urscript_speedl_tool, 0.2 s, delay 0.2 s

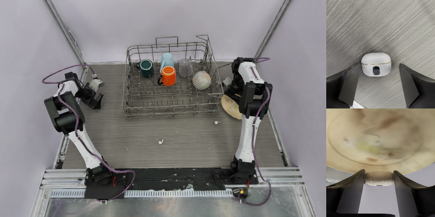R 422 890 566, 19 96 -20, 71 1 70, 54. L -422 909 586, 32 87 36, 76 -1 -65, 70. Camera 941, -2 86 51, 100 3 0

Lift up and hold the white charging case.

speedl(in_tool([0.009, -0.001, 0.026, 0.01, 0.00, 0.00]), a=5) # right
rq_move(132) # right
speedl(in_tool([-0.007, 0.000, 0.020, 0.00, 0.01, 0.00]), a=5) # left
rq_move(52) # left
